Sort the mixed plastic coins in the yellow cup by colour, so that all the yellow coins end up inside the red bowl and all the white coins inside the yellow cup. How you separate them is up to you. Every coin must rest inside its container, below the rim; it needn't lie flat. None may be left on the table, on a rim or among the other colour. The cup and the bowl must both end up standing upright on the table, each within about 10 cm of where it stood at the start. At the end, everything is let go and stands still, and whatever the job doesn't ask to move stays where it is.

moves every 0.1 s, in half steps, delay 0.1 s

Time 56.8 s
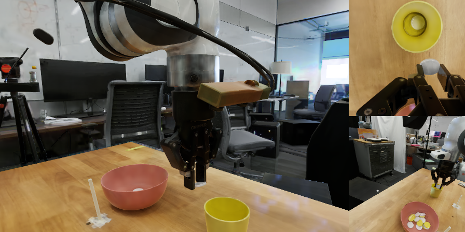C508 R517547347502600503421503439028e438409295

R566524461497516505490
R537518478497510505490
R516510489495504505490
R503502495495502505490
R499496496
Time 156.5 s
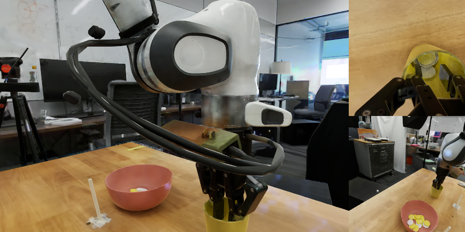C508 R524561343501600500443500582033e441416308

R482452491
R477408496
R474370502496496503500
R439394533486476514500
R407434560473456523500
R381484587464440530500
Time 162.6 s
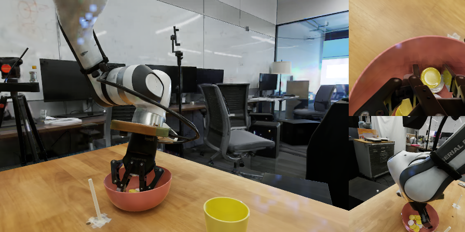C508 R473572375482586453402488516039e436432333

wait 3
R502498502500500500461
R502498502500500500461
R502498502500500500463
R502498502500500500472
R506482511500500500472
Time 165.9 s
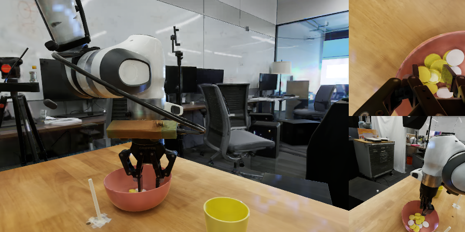C508 R486565381501600501400501510040e433416317

R494456499
R490456500488512504500
R481462497479524510500
R473476496468542515500
R469492499461556519500
R468506503455564520500
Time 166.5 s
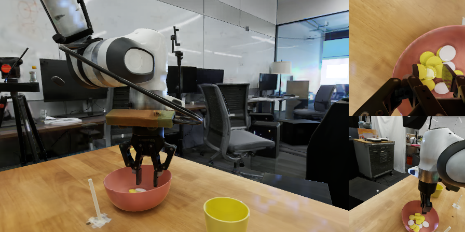C508 R483560381494599491403496524040e432417319

R471520507451566520500
R477528508453562520500
R481530509454560518500
R487526506460550515500
R491520506463544512500
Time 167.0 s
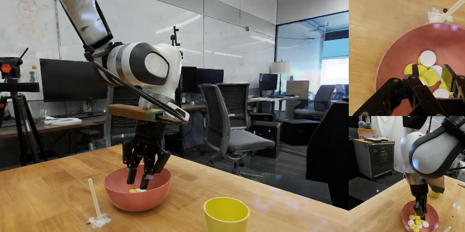C508 R477564382473592471420495560040e436426328

R494510503471534509500
R496504503477526506500
R498498500484516503500
R497494496488512502500
R497490494490508502500
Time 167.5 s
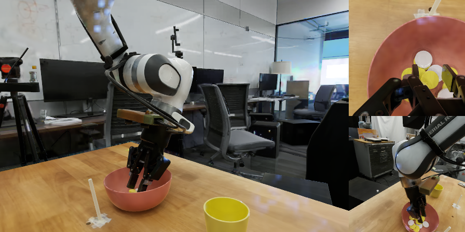C508 R477567383466588468427498569040e438433332

R497490492490506500500
R498490490490506500500
R498490490490506500500
R499492492492504499500
R501496494
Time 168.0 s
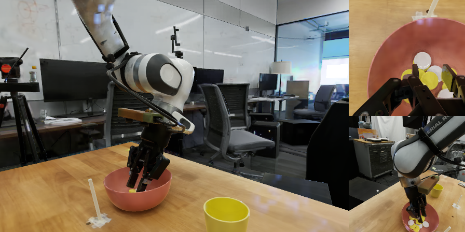C508 R476565383465587465429500571040e439433332

R501498496
hold
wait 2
R494512489505498495500
R488520480507498493500
R484526474511498490500
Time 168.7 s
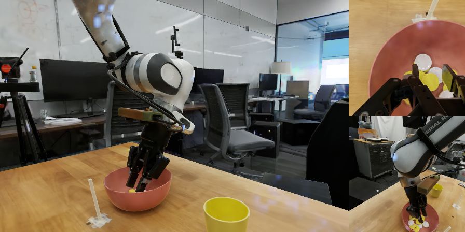C508 R476567382465587465430500571040e438433332

R481524471512498488500
R481514473512498488500
R484504476511498490500
R487500480509498492500
R489500482507498493500
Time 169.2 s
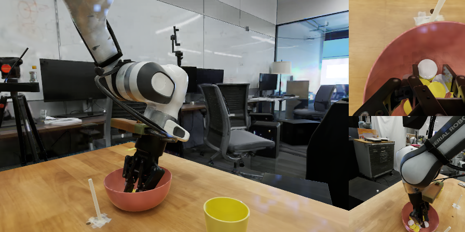C508 R474571379468589468430501572040e437432331

R489504484505498495500
R489508486505498495500
R492506489505498495500
R495502493505498495500
R495500493505498495500
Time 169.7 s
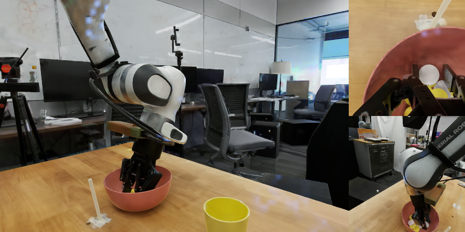C508 R473573378469590468430501572040e437431331

R497500492505498495500
R497500492505498495500
R497500492505498495500
R494500491505498495500
R494498491
R494498491
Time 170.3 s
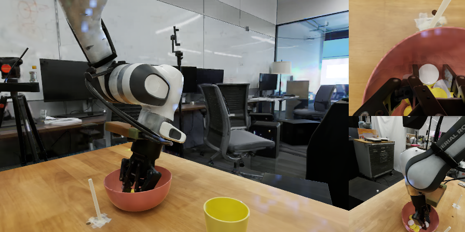C508 R472573378471591471430501572040e436429330

R497498492
hold
hold
hold
hold
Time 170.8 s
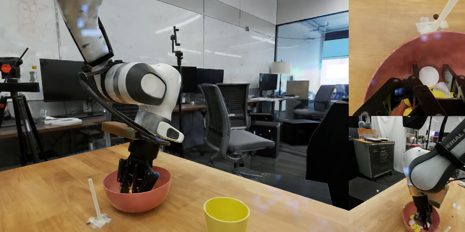C508 R472573377471591471430501571040e436428330

hold
hold
R503500504
hold
hold
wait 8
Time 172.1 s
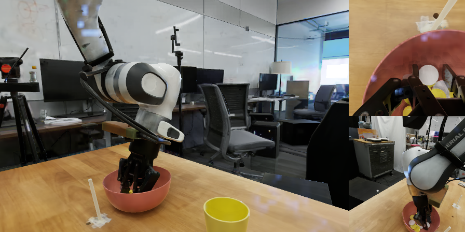C508 R472572377472591471430501571040e436428330

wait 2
R500502500498500502460
R500502500498500502460
R500502498498500502462
R498502498498500502472
R507482503498500502472
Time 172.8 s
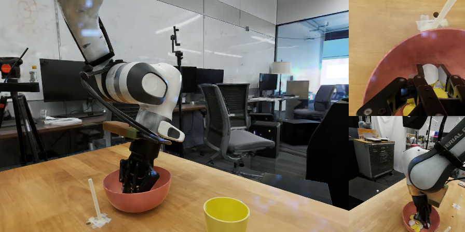C508 R472572377471591471430501571028e436428329

R515462508498500502472
R532444511509500492490
R546432511519500481490
R561418502529500469490
R568410495538500461490
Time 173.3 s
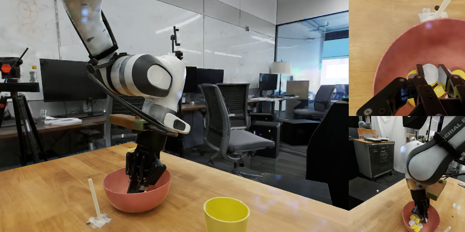C508 R480566381477594476430501571028e435425327

R561410486538500461490
R549416480537498464490
R533430478530498471490
R521444478524498476490
R507464483515500483490
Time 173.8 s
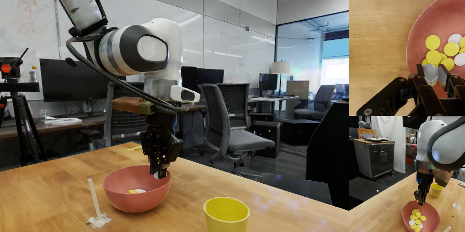C508 R493553381497600497430500571028e430414318

R497476484510500488490
R492486487505500493490
R492488489505500495490
R493488493503500495490
R495488493505500495490
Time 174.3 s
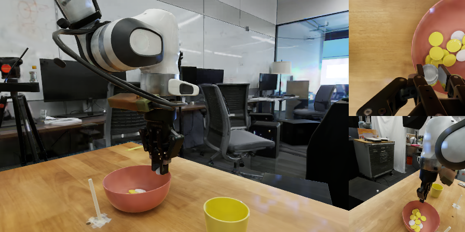C508 R493552380499600499430501571028e429412315

R493488493
R493490493
R495494495
hold
hold
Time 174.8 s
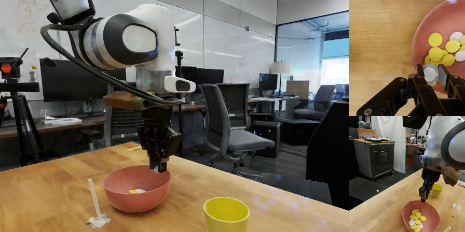C508 R492550379501600501430500571028e427410313

R503504504
R503504504
R503504504
R503504504
R503504504
R503504504
R503504504
R503504504
R503504504
R503504504
R503502506
R503500506
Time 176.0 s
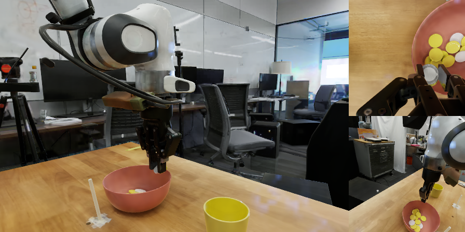C508 R492551379501600500429501571028e427410313

R503500504
hold
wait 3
R488518504
R477536510
R470560513
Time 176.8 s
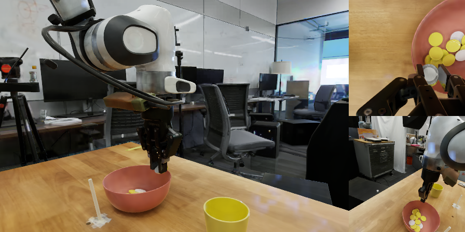C508 R492552380501600500429501571028e428412315

R464578516
R469578511
R477570508
R485544505
R491522506
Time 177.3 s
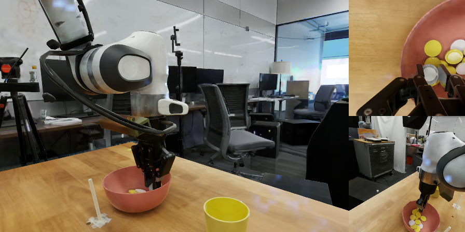C508 R488565381501600499428502569028e430416320

R493504507502506502514
R493496509502506502512
R493494509502506502512
R491496508502506502506
R492498503
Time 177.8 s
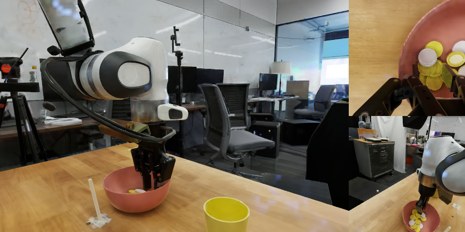C508 R488566382501600500429501570040e431417321

R494498501
R496498499
R498498498
R499498496
R499498496
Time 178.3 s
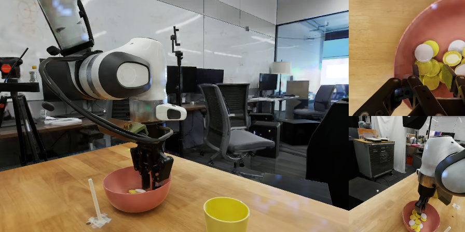C508 R487566382501600500430501571040e431417321

R499498496
R495476497
R493454497
R487452496496482501500
R480460491492468501500
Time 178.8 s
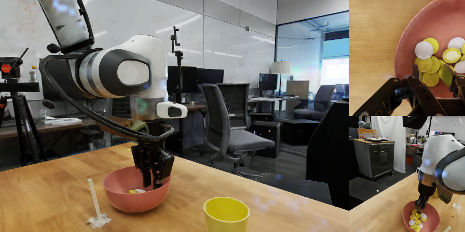C508 R488563383502600501430500571040e430416320

R471476487487446504500
R469490483485432505500
R468502481482420503500
R468506481480414503500
R470508481480412503500
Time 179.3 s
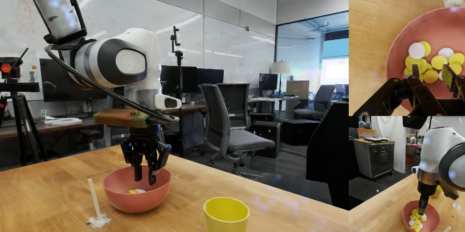C508 R482561383501600496408502540040e429414319

R471508483480414503500
R475510482482420503500
R479510483482426503500
R485510482484438503500
R489508484486446502500
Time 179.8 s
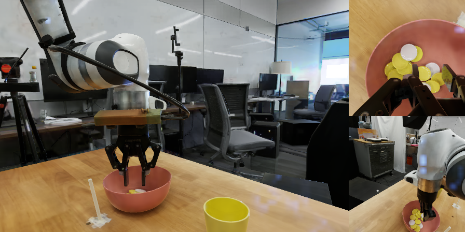C508 R476562383503599489400502491040e428414319

R493508485488458502500
R497506484488468502500
R502506486490478502500
R504504487492486499500
R506504489492490499500
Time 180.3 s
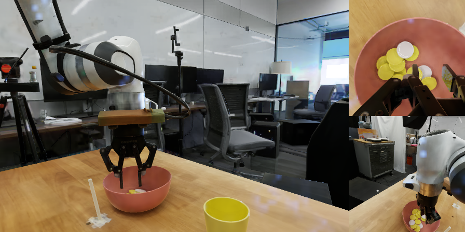C508 R474562382504599487402501478040e428414320

R506504489492492499500
R506504489494492499500
R507504493496494499500
R506502497
R504502497
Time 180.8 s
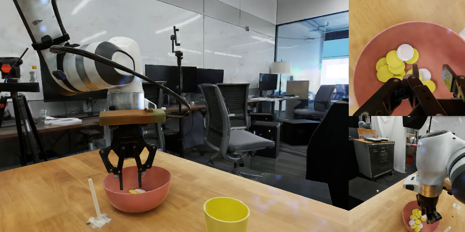C508 R474563381505599485403501475040e428414320

R504502499
R504500501
R504500501
R504500501
hold
hold
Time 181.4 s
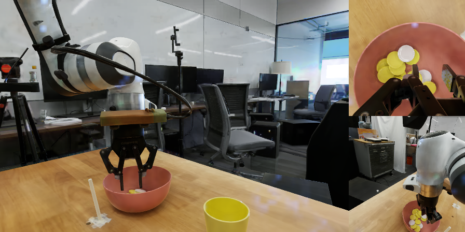C508 R475563381505599484403501474040e428415320

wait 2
R519512493492498491500
R532522487485496482500
R531524489485498482500
R527526491485500480500
R524524496487500482500
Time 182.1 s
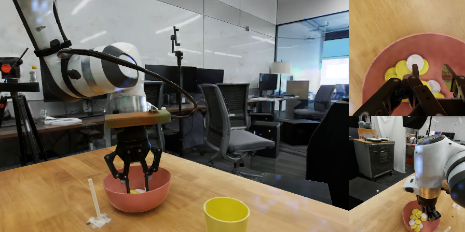C508 R480566377514596477405507470040e428417323

R524520496489502482500
R522518496491502483500
R518514497491502485500
R510514498494502491500
R504516501497504494500
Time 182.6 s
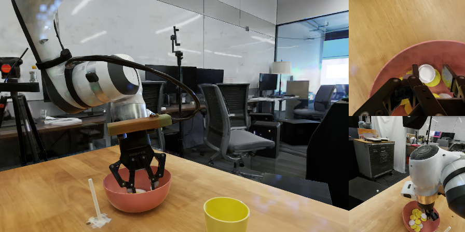C508 R484569376521594472406512468040e428420327

R502516500499504496500
R502518500
R500514500
R499510504
R499506504
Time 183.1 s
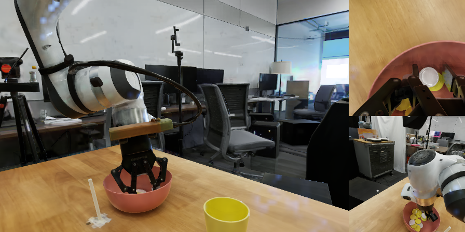C508 R485571375521593471406512468040e428422329

R497504507503504495500
R497504505
R497504505
R497504505
R497502505
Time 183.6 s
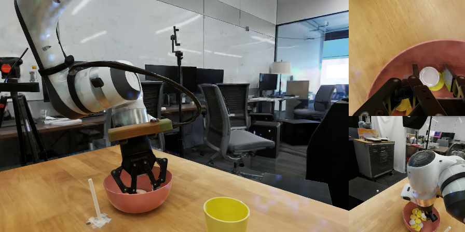C508 R485572375522593470406513470040e428422329

R497502505
hold
hold
hold
R497500496
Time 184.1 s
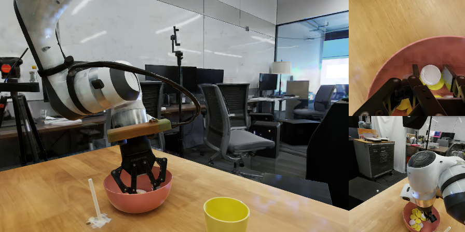C508 R485572376523593472406514470040e428422329

R497500496
hold
hold
hold
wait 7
R503496506
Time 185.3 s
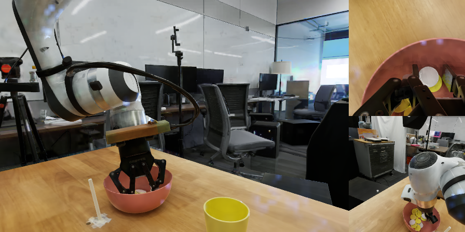C508 R484573375522593471406514470040e428422329

R505496505
R505496505
R505496505500500500460
R503496506500500500460
R503494506500500500462
R503496504500500500472
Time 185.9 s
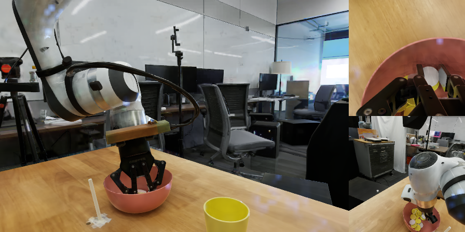C508 R485572376523593472406514470028e428421329

R500472512500500502472
R495450521500500502472
R501428540514500514490
R503412554526502524490
R512408561536502533490
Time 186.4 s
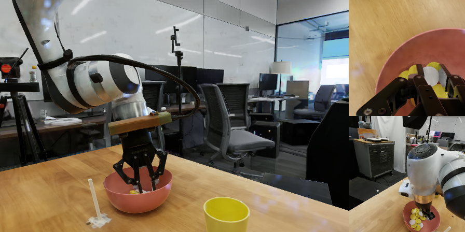C508 R486563383518596481405512472028e428418324

R520410561540502536490
R519430552536502533490
R510448545529500528490
R497476531517498519490
R487494520508498513490
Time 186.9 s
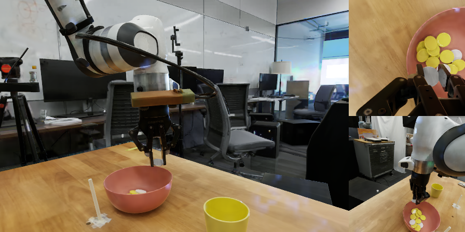C508 R491550391504600499403504476028e431414316

R482502513504498510490
R481506509501498508490
R485506507501498508490
R488506504501498506490
R490506502501498506490
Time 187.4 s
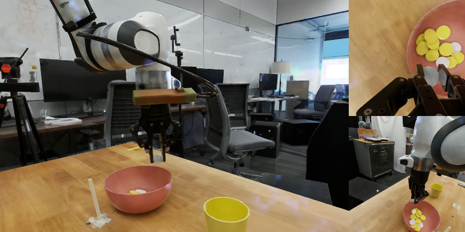C508 R490550393502600501403503475028e432414316

R494506499
R496506499
R498504498
hold
hold
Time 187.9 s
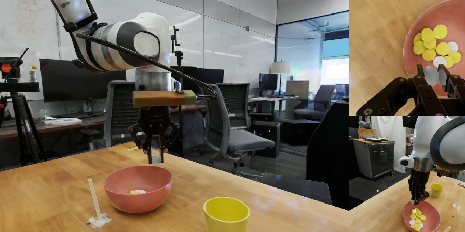C508 R489551392500600501403500475028e433414315

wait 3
R515496483500506500490
R528494463500510500490
R556490424498520500490
R577484390498526498490
R592480361498532498490
R596474344500536498490
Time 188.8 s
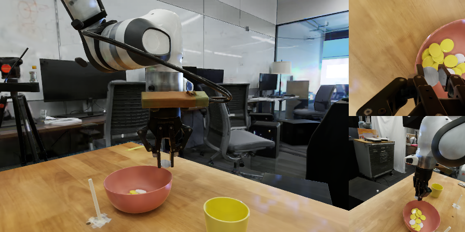C508 R502550378500600501401500489028e435414311

R591472339500536498490
R587472338500536498490
R575484354500528498490
R567496369500520498490
R546504401500510500490
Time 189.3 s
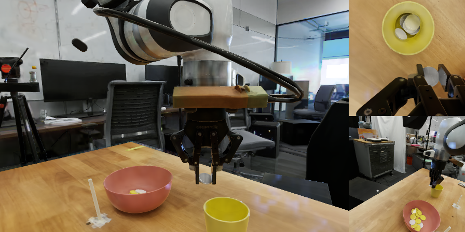C508 R520548352500600501400500507028e438412303

R533508428
R514508461
R503506481
R497504494
R497502496
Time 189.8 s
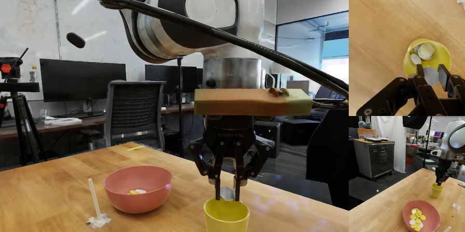C508 R524549344500600501400499509028e440412300

hold
hold
hold
hold
hold
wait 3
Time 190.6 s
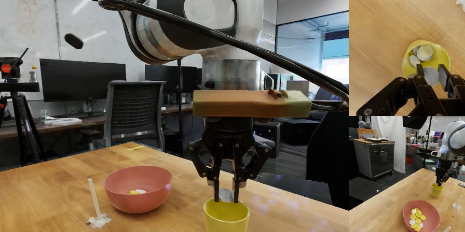C508 R523550343499600500400499509028e440412300

hold
hold
hold
hold
R500512500
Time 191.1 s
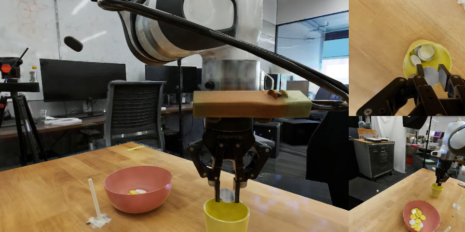C508 R524550343500600501400500509028e440413301

R504528501
R502550500
R504570499
R504572501
R504566501
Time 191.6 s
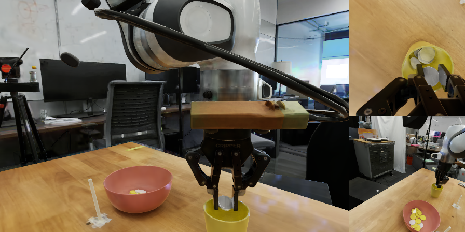C508 R523556343501600501400501509028e442414301

R507546503
R509528505
R511514504500500500514
R511508506500500500506
R511508506500500500506
